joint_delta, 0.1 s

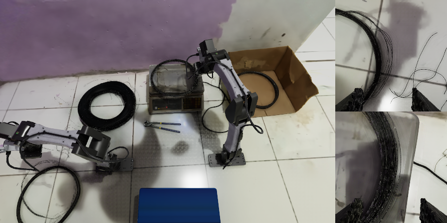R joints 15 112 115 -64 4 6, 462 -189 223, 47 6 -88, 14 -99 1, 55. L joints 77 77 72 -58 -11 -20, 38 627 205, -9 48 -88, 99 17 -1, 47. Camera -193 32 992, 46 -2 -89, -5 -100 0

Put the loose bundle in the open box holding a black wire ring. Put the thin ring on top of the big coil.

R500500500500500500499 L501500492506500502501
